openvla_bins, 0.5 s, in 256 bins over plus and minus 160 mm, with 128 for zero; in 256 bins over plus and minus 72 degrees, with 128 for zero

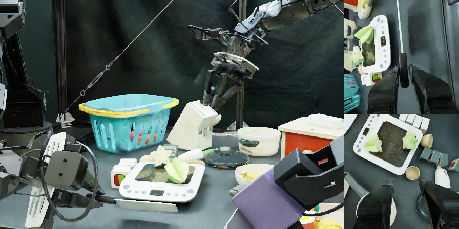R 86 -25 932, -55 83 -1, -30 -19 93, 36. L -126 141 724, 70 40 59, -15 89 -44, 11. Camera 334, 0 -98 -20

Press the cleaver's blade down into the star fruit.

128 128 128 128 128 128 133 128 137 129 129 128 128 0
